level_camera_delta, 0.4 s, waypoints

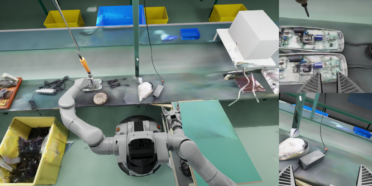R 246 1086 554, -4 36 93, 94 -31 16, 119. L -444 1247 850, -9 87 48, 98 0 18, 29. Camera 1275, 0 85 53, 100 0 0

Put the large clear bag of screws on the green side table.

L497498489498502499502
